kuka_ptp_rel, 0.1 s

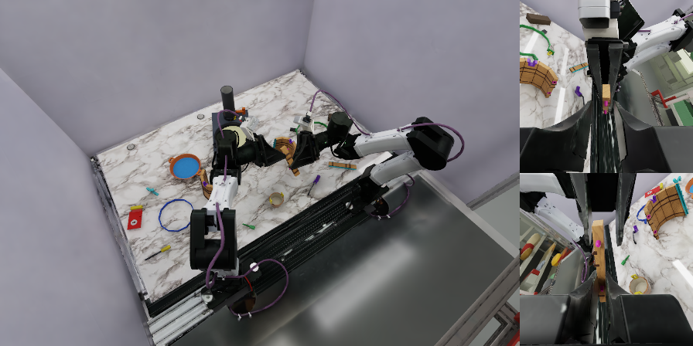R joints 23 66 21 50 -61 41, 183 -52 208, 10 99 4, 78 -5 -62, 10. L joints -33 84 50 27 63 -34, 218 -21 245, -11 -99 -5, -76 5 65, 32. Camera -183 311 940, 45 -29 -85, -54 -84 0

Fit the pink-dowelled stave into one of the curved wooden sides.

R: GRIP(0.0)
L: PTP_REL {A1 -0.44, A2 0.35, A3 0.32, A4 0.02, A5 -0.38, A6 0.04}
L: GRIP(33.0)
